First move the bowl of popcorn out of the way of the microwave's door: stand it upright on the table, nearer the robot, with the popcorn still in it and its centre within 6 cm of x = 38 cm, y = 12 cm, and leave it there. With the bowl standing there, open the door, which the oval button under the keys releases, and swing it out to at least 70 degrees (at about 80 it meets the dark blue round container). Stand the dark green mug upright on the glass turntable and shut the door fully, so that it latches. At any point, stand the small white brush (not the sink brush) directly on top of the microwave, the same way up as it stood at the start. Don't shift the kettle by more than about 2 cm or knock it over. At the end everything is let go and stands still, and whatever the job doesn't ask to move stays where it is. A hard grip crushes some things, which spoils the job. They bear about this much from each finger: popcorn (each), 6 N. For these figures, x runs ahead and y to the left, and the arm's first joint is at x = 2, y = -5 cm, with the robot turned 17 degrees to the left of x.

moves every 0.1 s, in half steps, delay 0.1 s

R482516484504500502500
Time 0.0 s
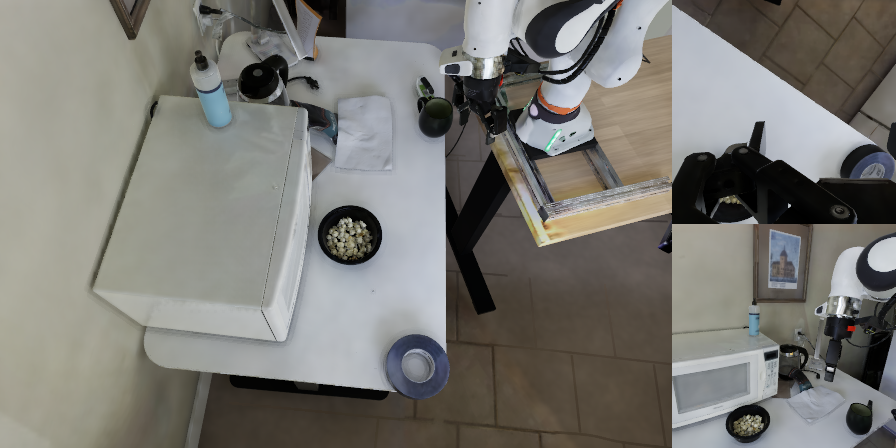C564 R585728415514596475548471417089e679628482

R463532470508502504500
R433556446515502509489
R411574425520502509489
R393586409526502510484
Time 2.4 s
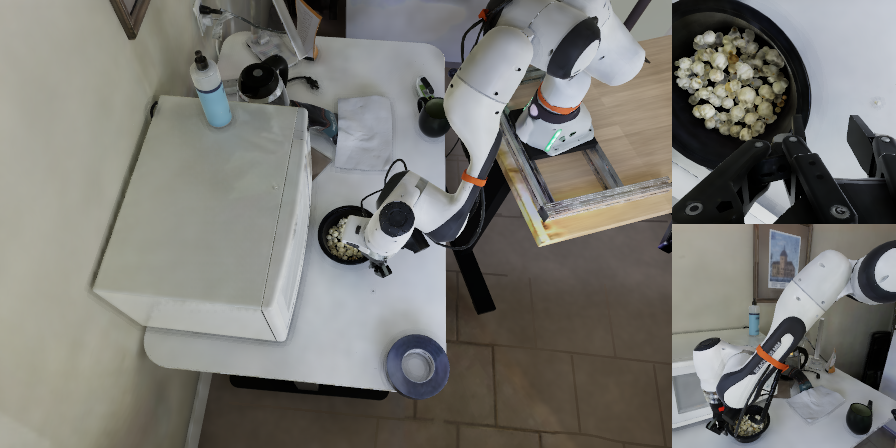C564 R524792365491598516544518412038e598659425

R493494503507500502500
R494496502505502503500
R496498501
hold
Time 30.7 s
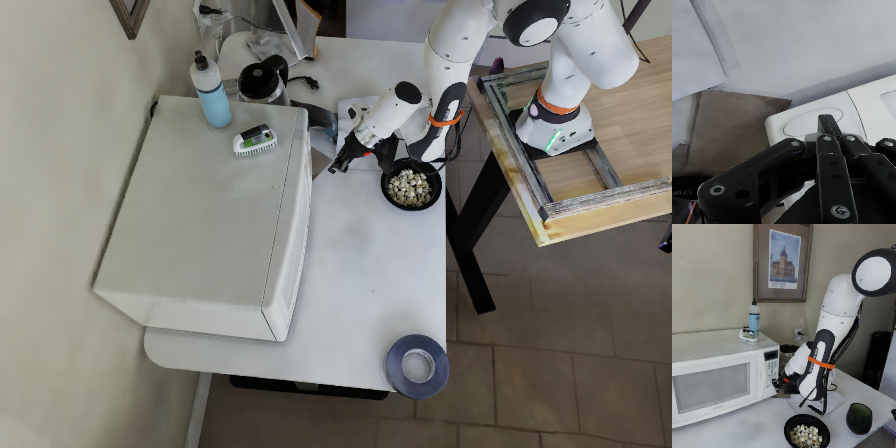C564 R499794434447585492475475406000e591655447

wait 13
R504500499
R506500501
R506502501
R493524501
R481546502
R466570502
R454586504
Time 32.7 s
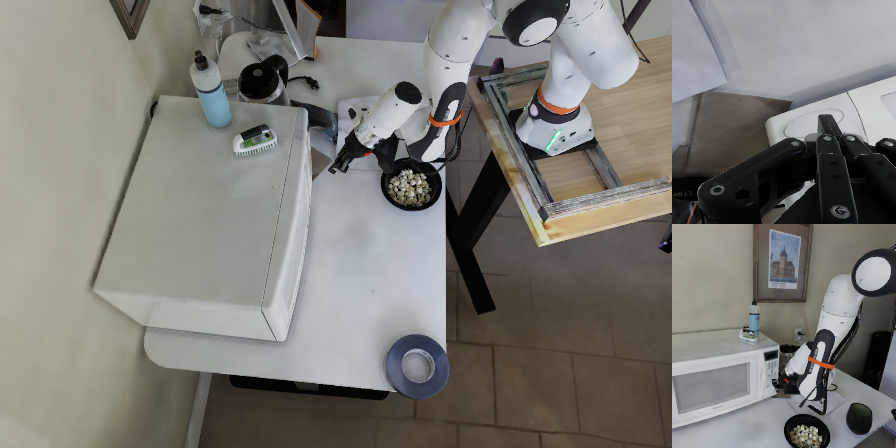C564 R499796434448585492474475407000e589657447

R452580501
R446566500
R442548498
R442532498
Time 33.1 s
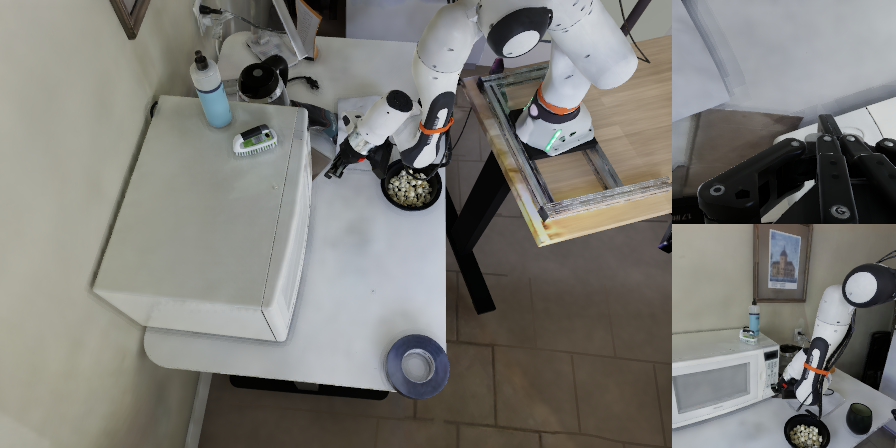C564 R495804435449585492474475407000e585663447

R446524500
R456520500
R463520499
R468522498
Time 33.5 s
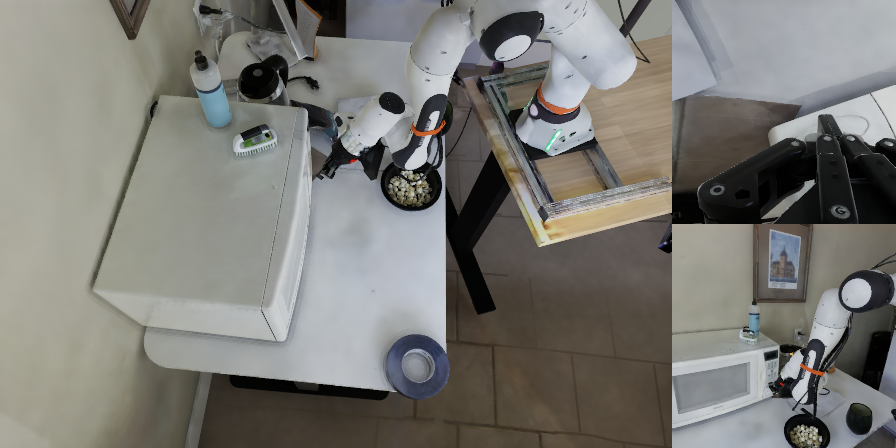C564 R489804435447584492474474407000e583666448

R469522497
R470522498
R470524498
R467522501
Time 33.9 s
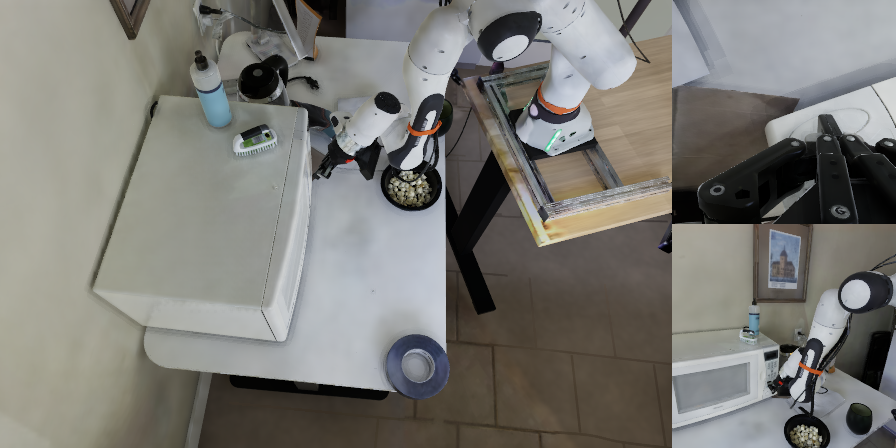C564 R487804435447585492474475407000e582667449

R464520500
R464516500
R467514501
R467512501
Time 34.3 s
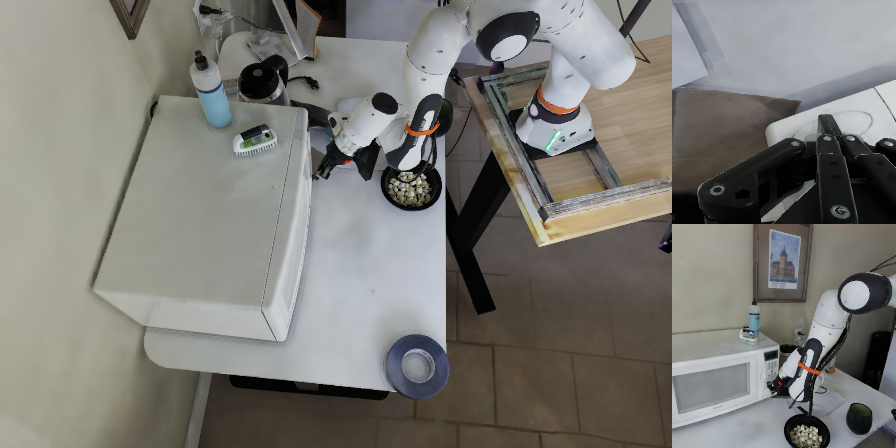C564 R487805435448585492473475407000e582667449

R467512501
R467512501
R467512501
R467512501
R467512501
R466514499
R464518500
R462520500
R460522501
R460520501
R462518500
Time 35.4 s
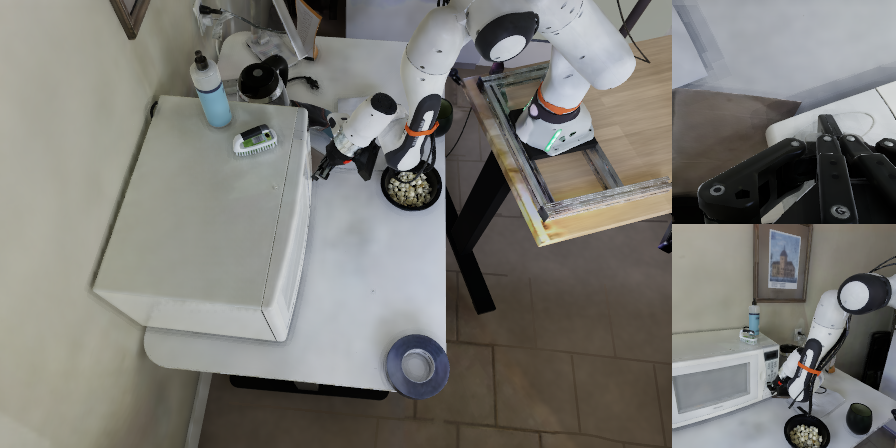C564 R487806435449585492473475407000e581668449

R463516502
R464514500
R464514500
R464514500
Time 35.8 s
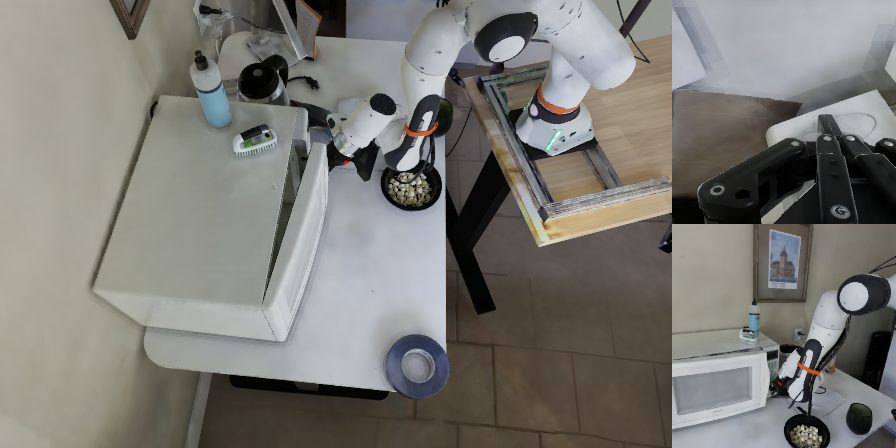C564 R486806436449586492473475407000e581668450

R466512499
R469506500
R500500500500500500500
hold
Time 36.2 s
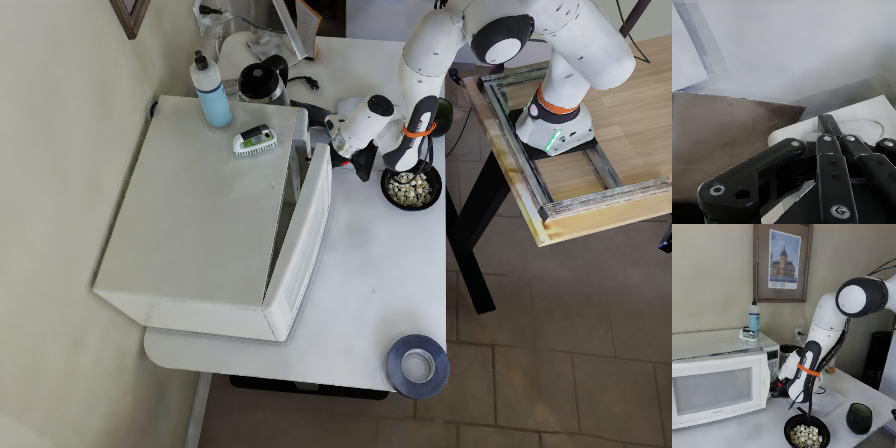C564 R486808436449586492475476406000e580669450

R502498499
R503498500
R504496499
R506494501
R507494499
R508492501
R510490500
R511490501
R513488500
R516486500
R516486500
R516486500
R534472504
R553460508
R566448511
R574436512
R571438512
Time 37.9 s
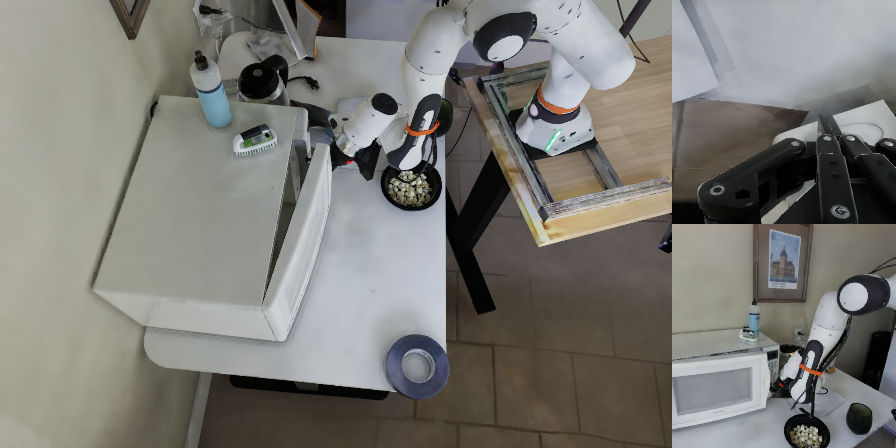C564 R489806437449586491475476406000e582667450

R568446512
R558458508
R546466506
R539474504
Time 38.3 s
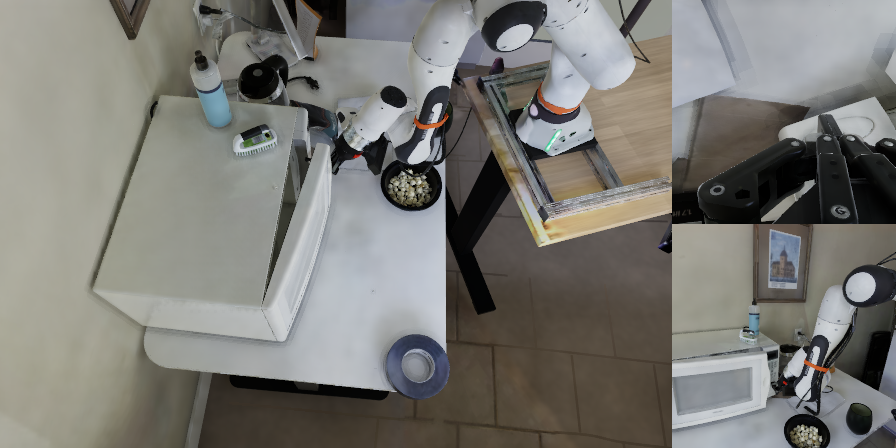C564 R494802438450586491475476406000e584662451

R532476502
R530478502
R528478503
R528482503
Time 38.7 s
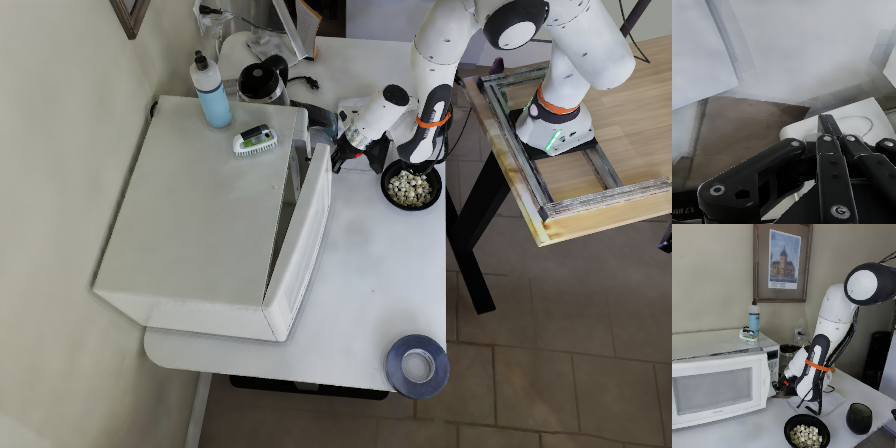C564 R495801438449585491475475406000e585661451

R525488503
R520496502
R510500502
R501504502
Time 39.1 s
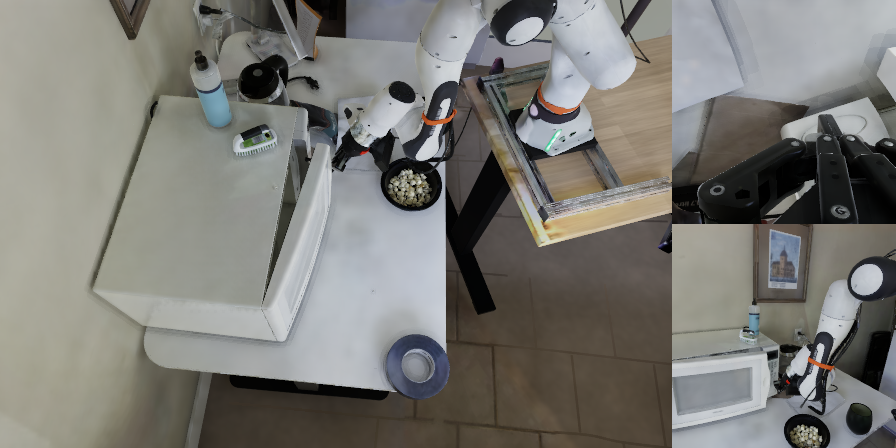C564 R498799438449586492475476406000e587658451

R496504501
R494504499
R494504499
R494504499
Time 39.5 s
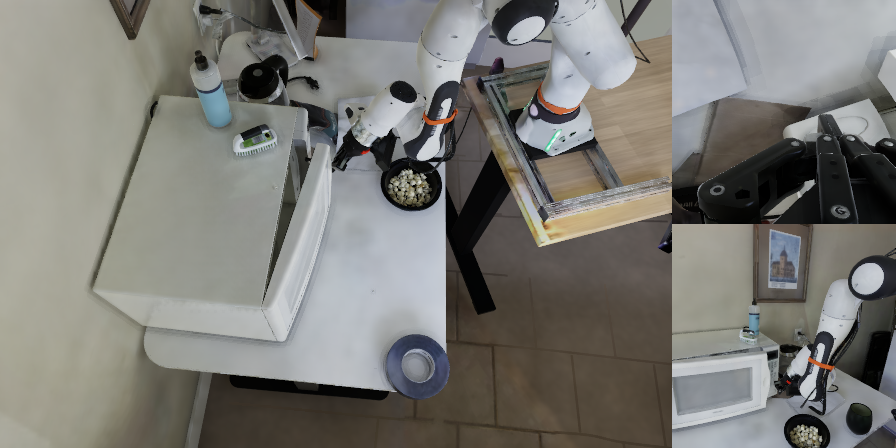C564 R498799438449586492474476406000e587658450

R494504499
R494504499
R494504499
R494504499
R494504499
R494504499
R494504499
R496504498
R497504500
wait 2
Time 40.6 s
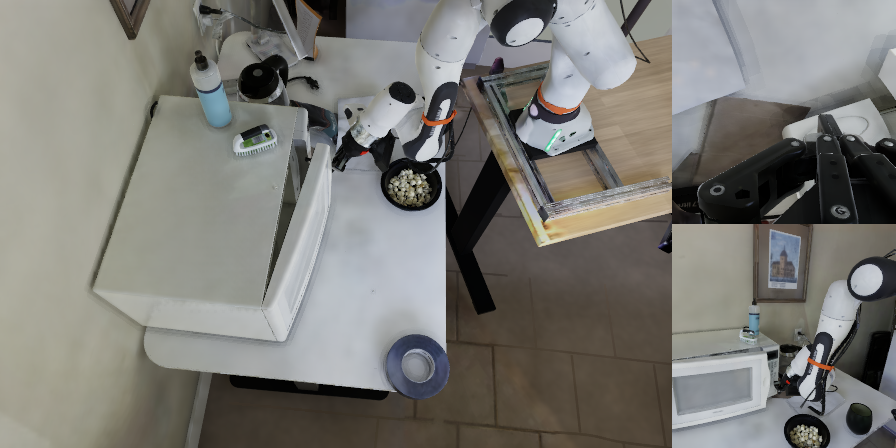C564 R498799438449586492475476406000e587658450

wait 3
R506472498502498499500
R510448497503494495500
R522400492508490491500
R537362488511486486500
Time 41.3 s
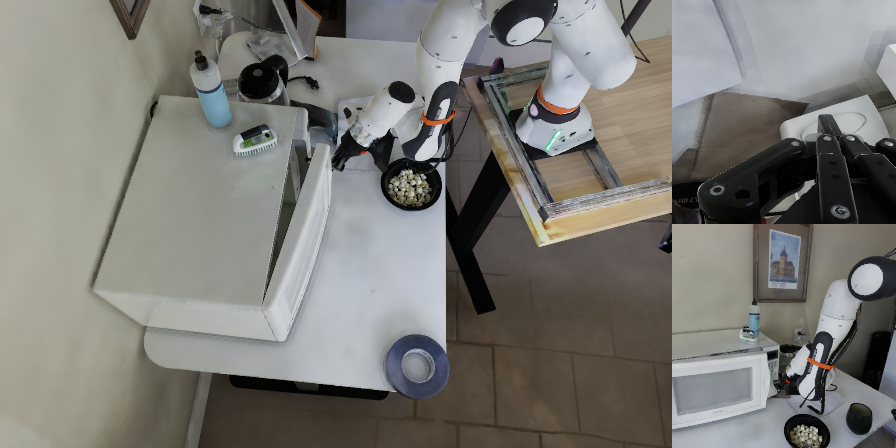C564 R496796438449586492476477406000e590654451

R554328484513482482500
R569312483514480479500
R572306481515480477500
R569310480515482477500
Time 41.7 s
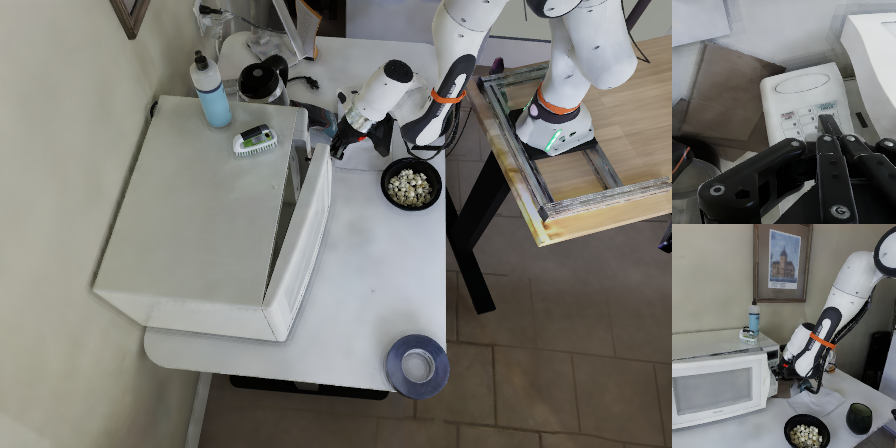C564 R498772434456589493483484403000e604640454

R554318472514486476500
R539326466512490477500
R509336457514494476500
R481346448514496476500
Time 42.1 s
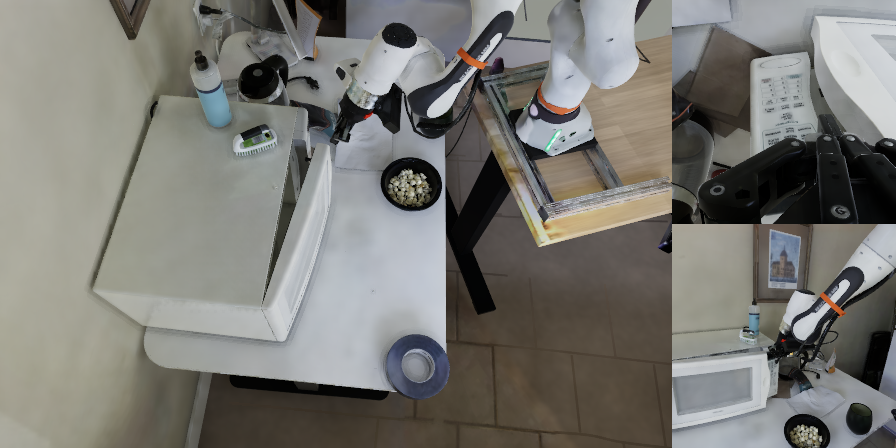C564 R502745427466594495487490401000e620630457

R437388435512498477500
R401426425512500480500
R389486430511500481500
R385534434509502482500
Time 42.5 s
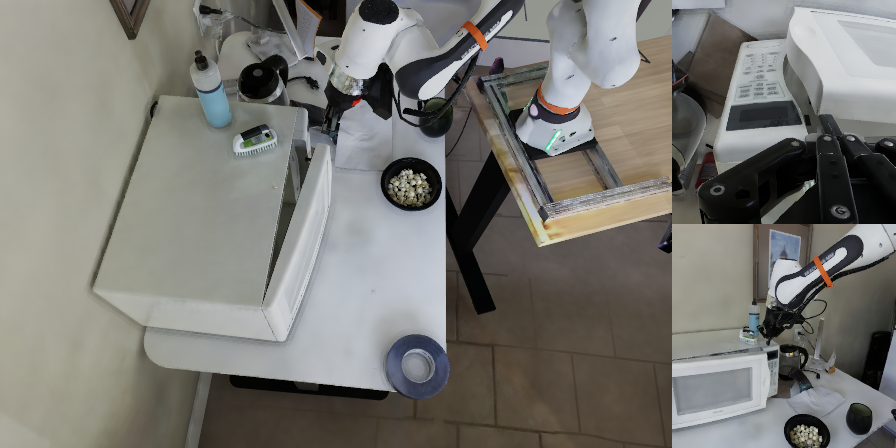C564 R493728417473596499489496401000e619631455

R410576455507502487500
R437596473505502491500
R473594489505504493500
R497580493502504496500
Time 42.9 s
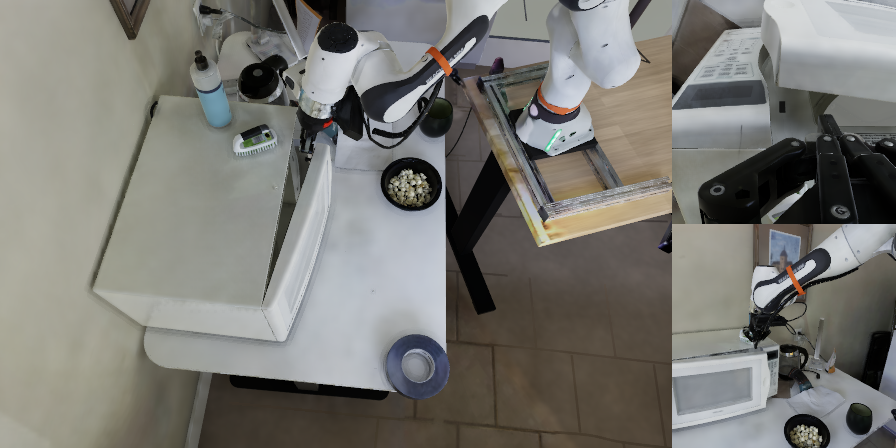C564 R483741412479598501489499401000e606639449

R524546491
R546518486
R567502484500506500500
R583492485500506497500
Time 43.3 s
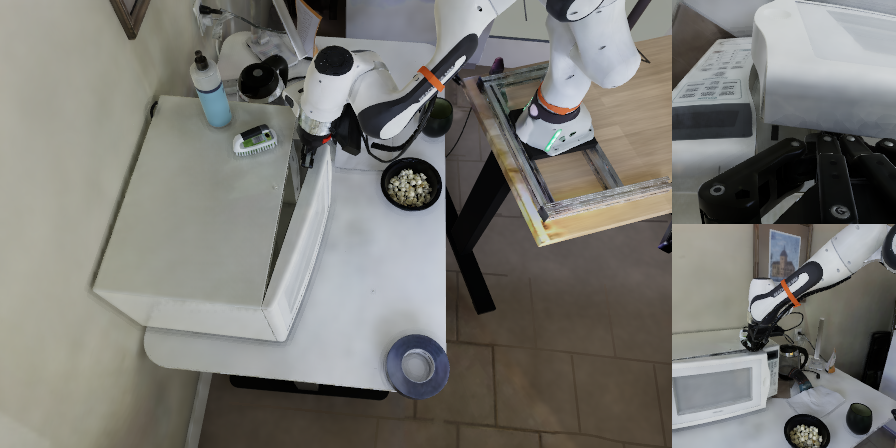C564 R485748409479598501490499401000e604641447

R601490485500506497500
R610490486502506499500
R629490475502508499500
R647490466503508497500
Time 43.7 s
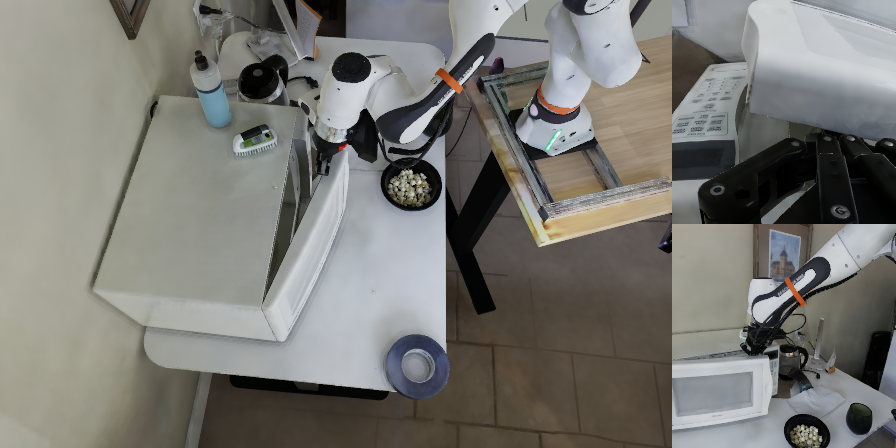C564 R497748403482598500489498401000e611637447

R663490451503506497500
R670488437503506497500
R669490426502506499500
R664490419502508499500
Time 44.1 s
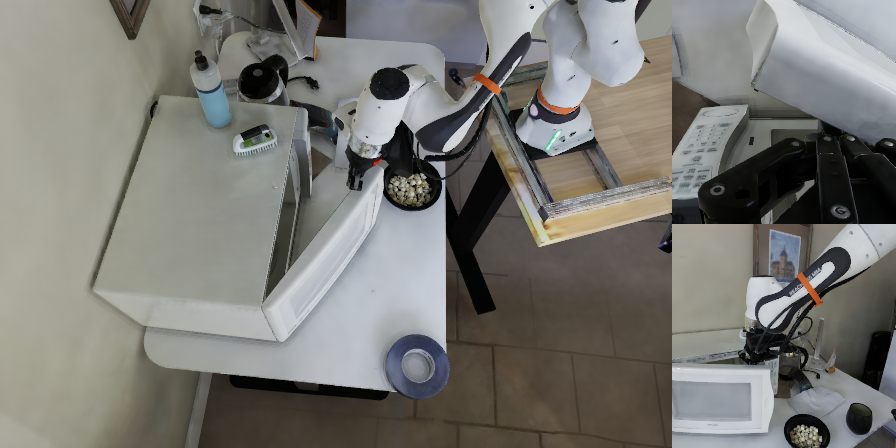C564 R518747391485599500488498401000e620632447

R650492412503508497500
R639492408504508499500
R624492399504508499500
R614492395506508498500
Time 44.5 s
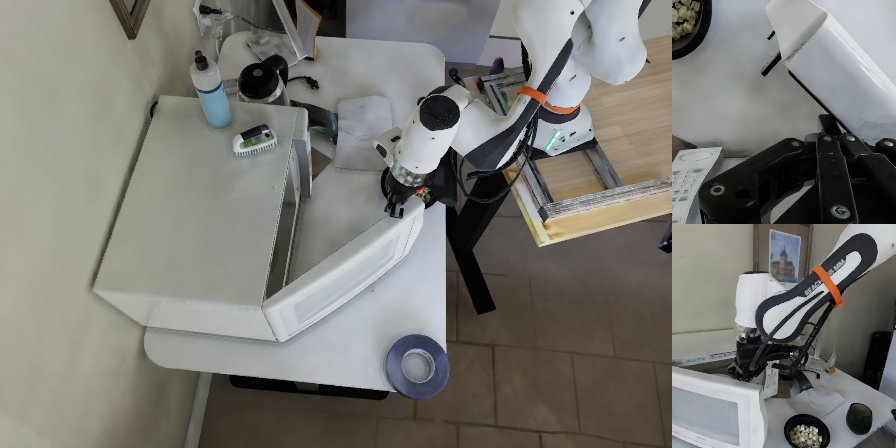C564 R538747372486599499487497401000e626630445

R596492396506508498500
R578492396507508497500
R552494402507508499500
R533498407507508499500
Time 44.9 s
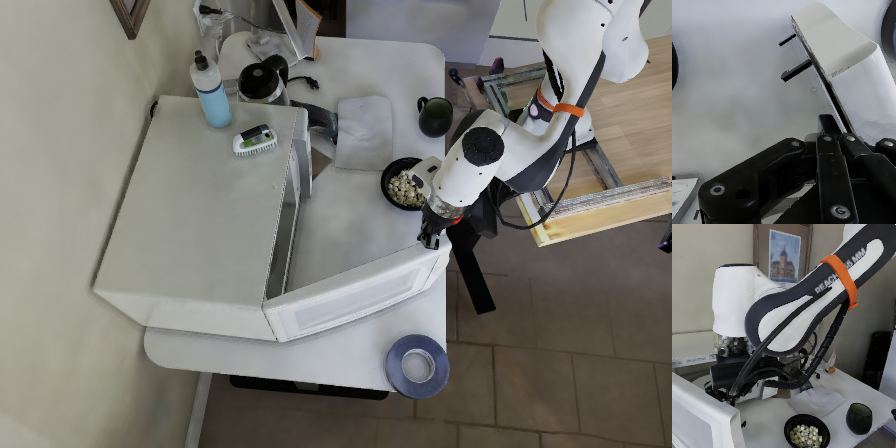C564 R554746354489599498486496401000e628630441

R519502418507508499500
R512504426509508498500
R506502444508508501500
R500502456508508501500
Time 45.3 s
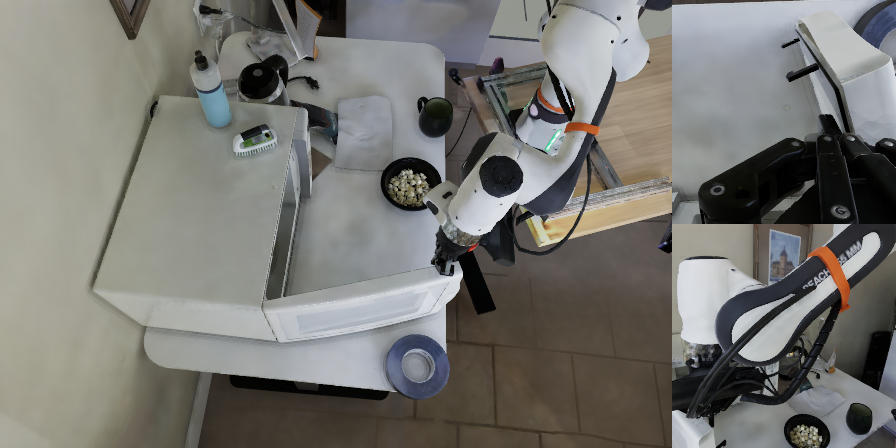C564 R558746341490600498485496401000e626633435

R497500477508506501500
R493498495510506502500
R491498505508506504500
R492496509508506504500
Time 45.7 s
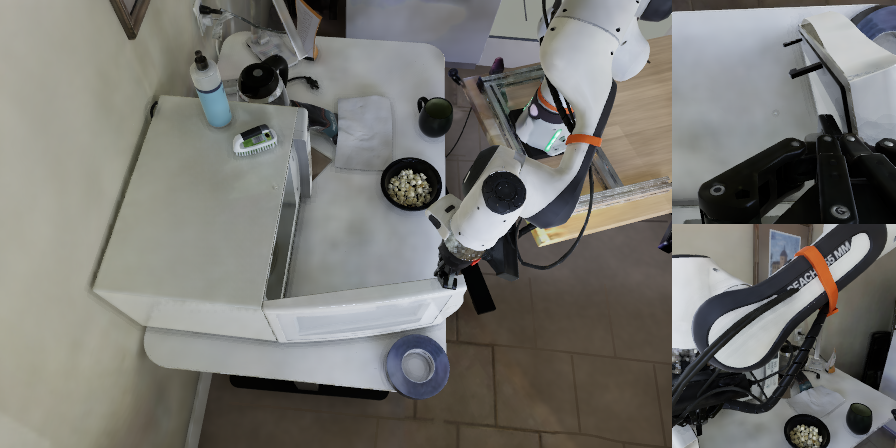C564 R559747337491600498485497401000e625635432

R494496512508506504500
R494496512508506504500
R496496508505504503500
R498498504
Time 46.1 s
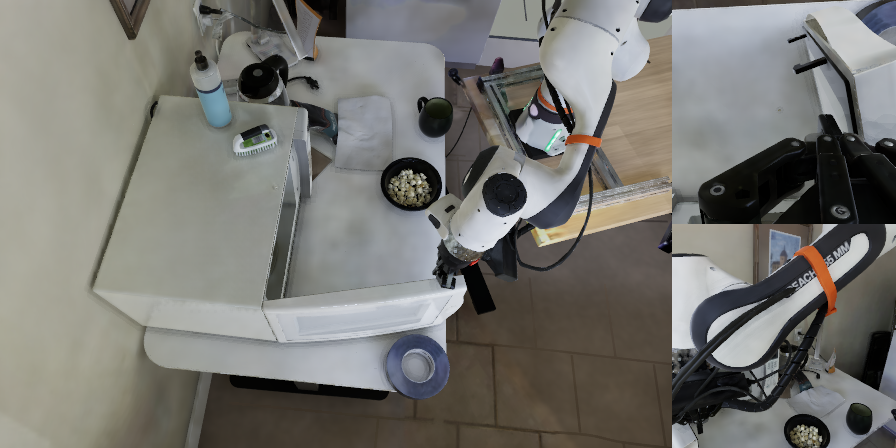C564 R558746338490599501483499401000e625635432

hold
hold
hold
hold
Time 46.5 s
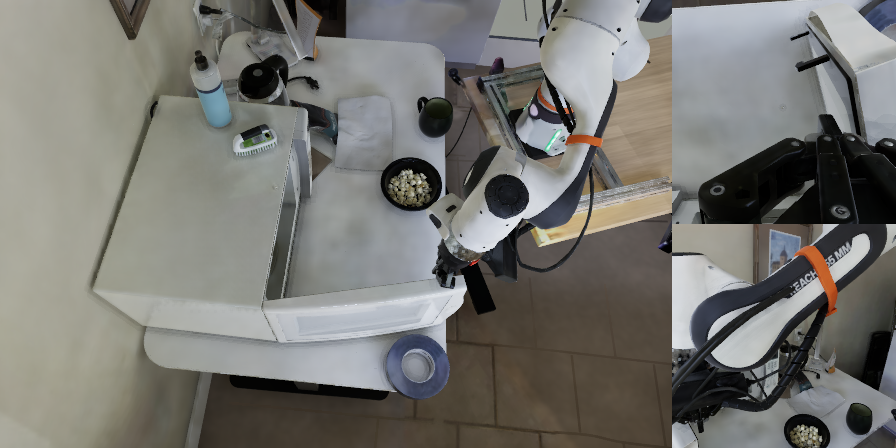C564 R558746338489599502483500402000e625635432

R494498525506508501500
R487494551510514502500
R486494591515526506500
R487494624519536508500
R503500650524544511514
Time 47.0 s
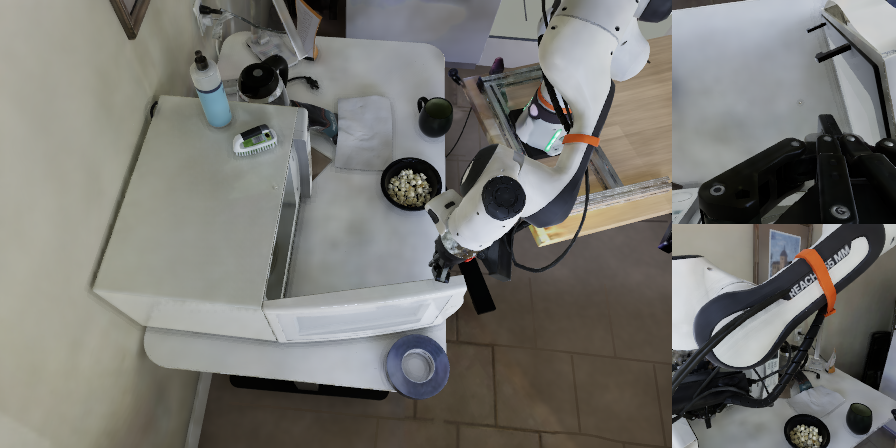C564 R555747347488599510472507404000e625635433

R521508663527548511505
R539516666528550513505
R549522666528550513500
R552526666528552513506
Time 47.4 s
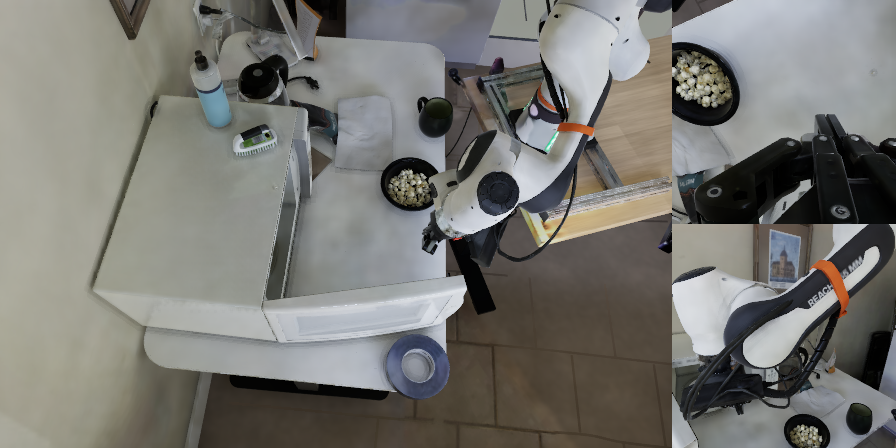C564 R556750369487595530448519417008e628632437

R552526666527552511500
R549526666527552511505
R549526663527550511500
R549528663527550511505
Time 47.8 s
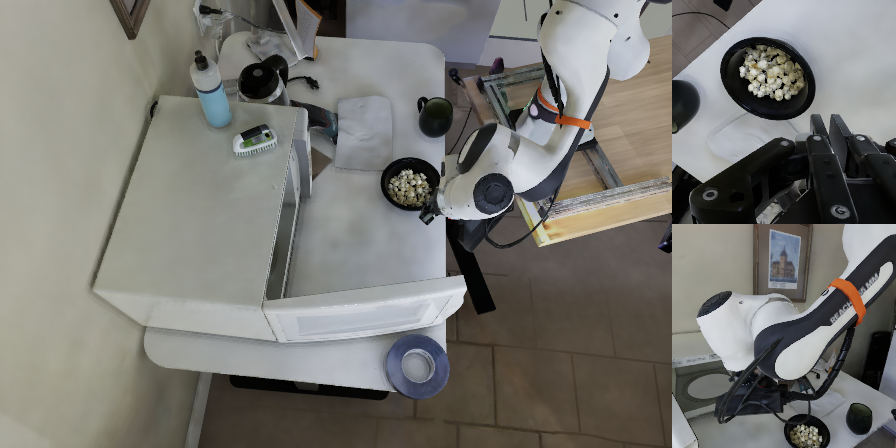C564 R561754392492587548426527439013e629631439

R551528662527550511500
R551530659527552511506
R551530659527552511500
R552532656527552511507
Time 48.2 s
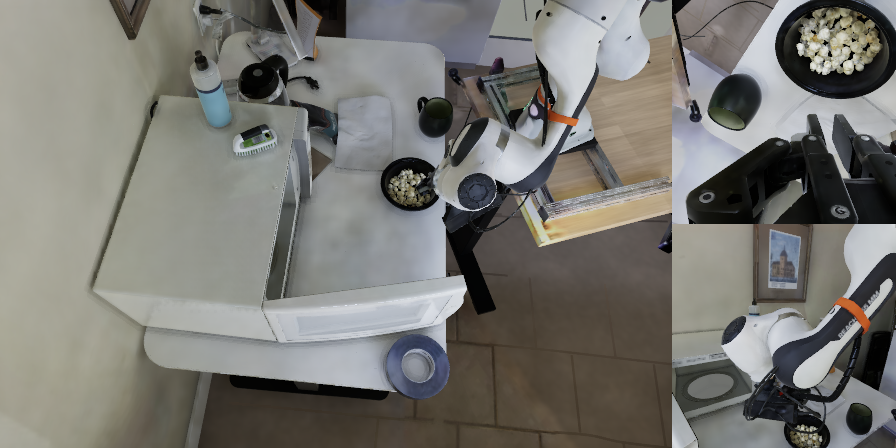C564 R567759415502578563411530466021e628630441

R550536655527552511500
R551540652526550510506
R552546651526550510500
R555552654525546508505
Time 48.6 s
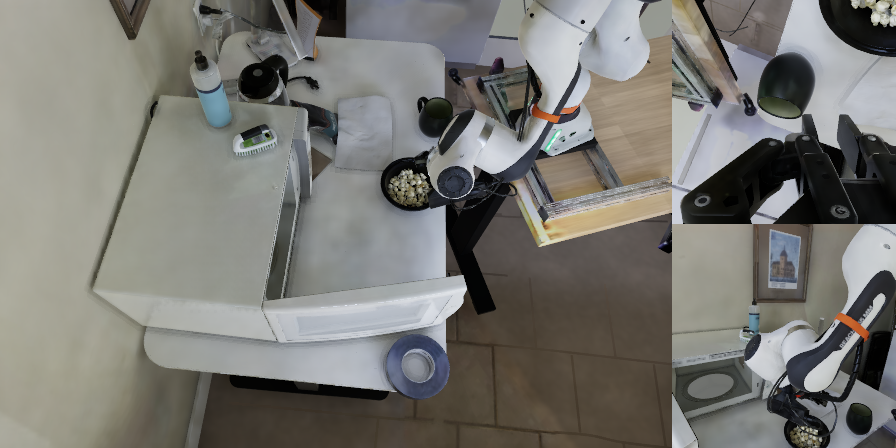C564 R572764437515568572403526496027e626631442

R559556656521540506500
R560560654518536506500
R562566650515534506500
R556564627509528505500
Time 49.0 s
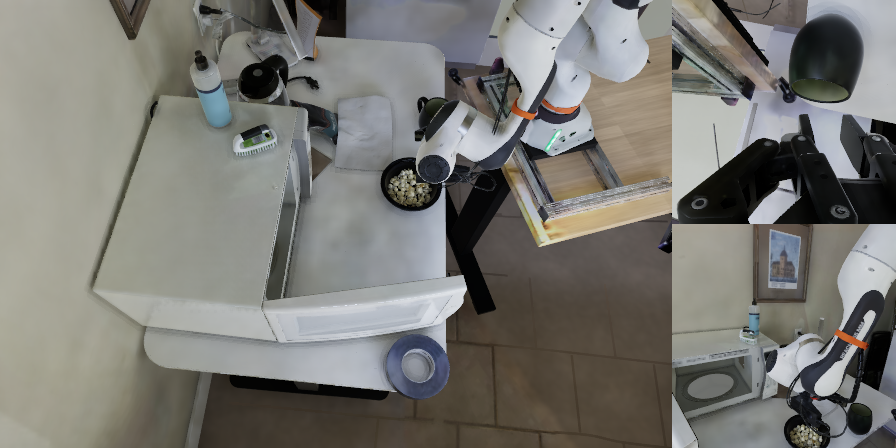C564 R579770461528558577404520519028e620633442

R551558605507524505500
R542548574501518504500
R533538550498512504500
R525526528494506502500
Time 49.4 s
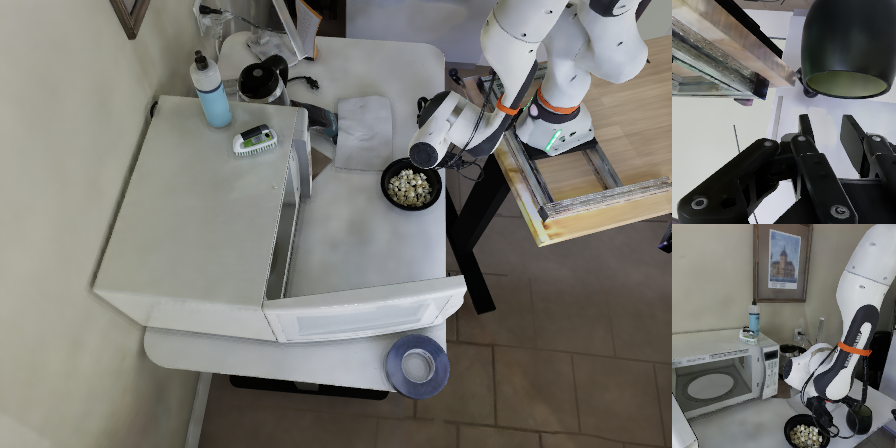C564 R584776475535553577406516531028e616635442

R520520512493504501500
R517516505492502499500
R517514502492502499500
R517514502492502499500
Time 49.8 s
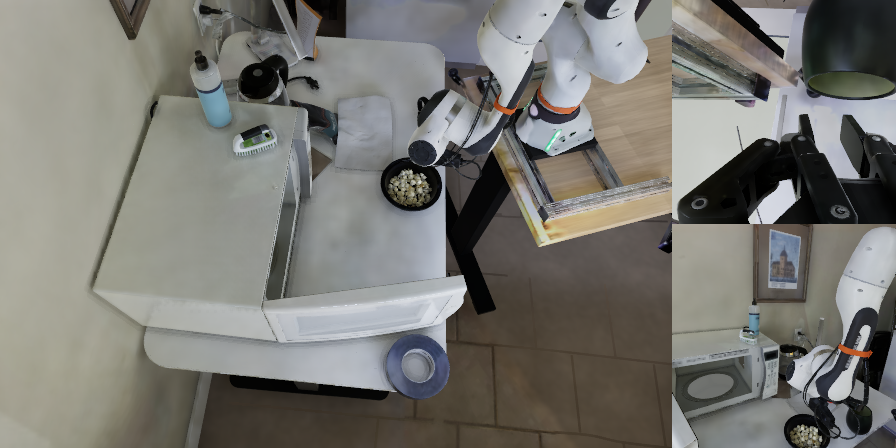C564 R584777476535553577407516532028e615636442

R517514502492502499500
R515512503492502499500
R513506503494502499500
R508502501
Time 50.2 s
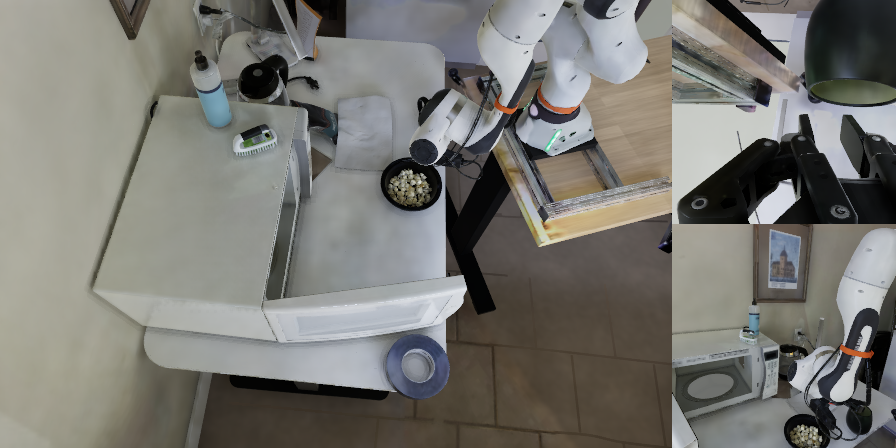C564 R586779477535554576407516532028e615636442

R503498497
R502496496
R502494496
R502496496
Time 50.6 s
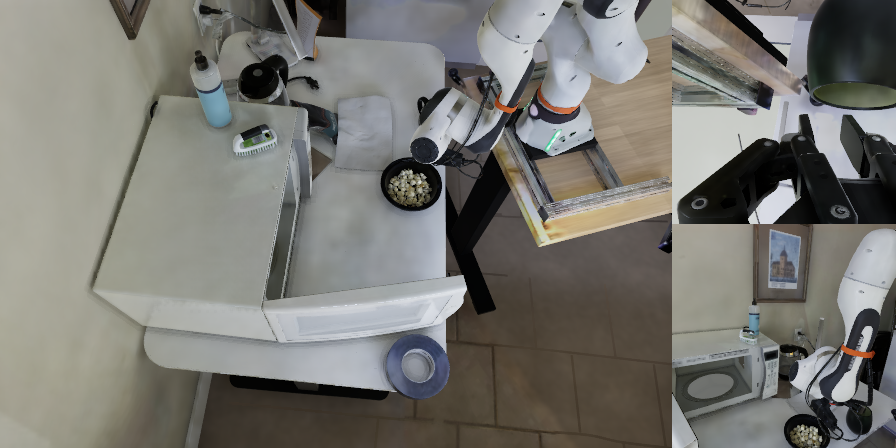C564 R586779477535555576407516532028e615636443

R502496496
hold
hold
hold
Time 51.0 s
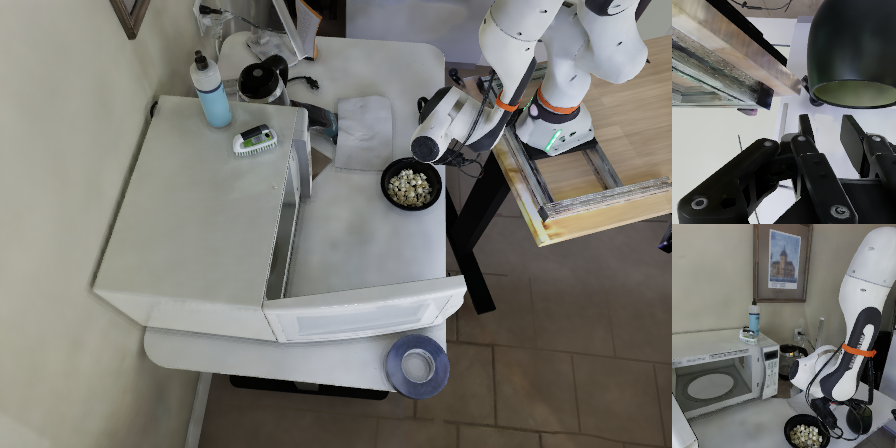C564 R586779477535556575407516532028e616635443

hold
hold
hold
hold
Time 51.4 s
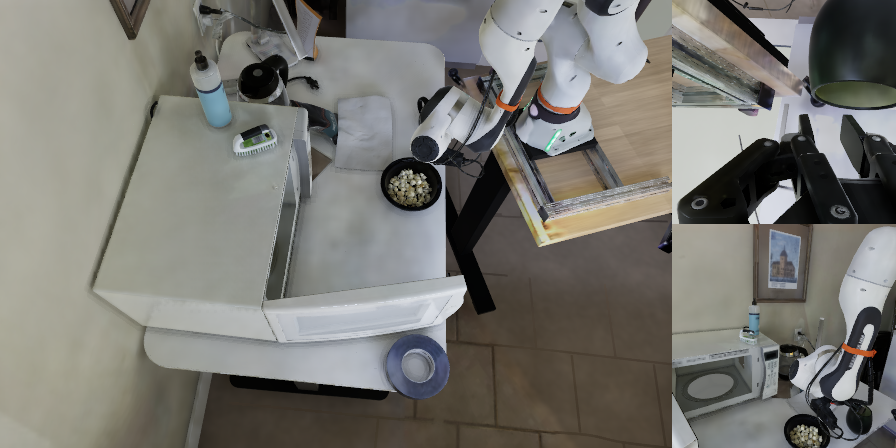C564 R586779476536556575407517532028e615635443

R507516512
R513534523
R518548535
R515554541
R511550542
R503542539
